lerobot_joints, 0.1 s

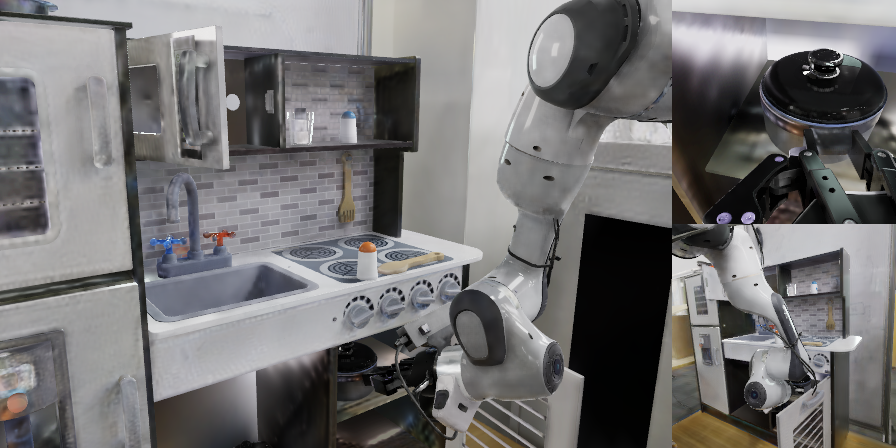R joints -20 69 6 -95 146 129 4, 709 -93 -204, 90 20 -38, 22 -98 0, 33. Camera -2 473 273, 81 -55 -21, -56 -83 0
{"j1.pos": -20.4, "j2.pos": 69.2, "j3.pos": 5.8, "j4.pos": -94.7, "j5.pos": 145.8, "j6.pos": 129.0, "j7.pos": 3.6, "grip.pos": 37}

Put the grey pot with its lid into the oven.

{"j1.pos": -20.4, "j2.pos": 69.1, "j3.pos": 6.0, "j4.pos": -94.7, "j5.pos": 145.5, "j6.pos": 129.0, "j7.pos": 3.7, "grip.pos": 0}
